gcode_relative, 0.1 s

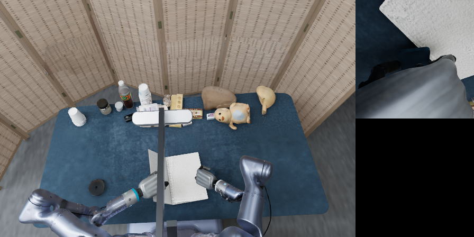R 327 -176 51, 31 -20 -93, 53 85 0, 49, tips 14 81 123, 14 121 149, -9 77 98, -18 85 79, -40 99 85. L 262 76 161, 29 -5 -96, 40 -90 17, 39, tips -18 88 112, -3 123 140, 9 86 83, 29 82 79, 45 94 67. Camera -15 -37 1269, 50 1 -87, -1 -100 -2

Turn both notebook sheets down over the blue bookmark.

T1 G91 G1 X-7.7 Y-7.1 Z0.1 A0.2 B0.1 C3.9 S34.2
T2 G91 G1 X5.6 Y-19.0 Z5.0 A1.9 B2.8 C-1.7 S39.4
